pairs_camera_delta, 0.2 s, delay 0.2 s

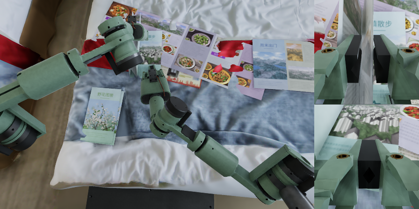R -20 -142 789, -8 -62 78, 99 -15 -1, 0. L -72 -253 726, 7 -27 96, 100 2 -7, 12. Camera 734, -6 -28 -96

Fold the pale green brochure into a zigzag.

R: position x=+0 y=+0 z=+0 | L: position x=-1 y=-14 z=-51 rotation rx=+0.0 ry=-0.1 rz=+0.2 grip=+41
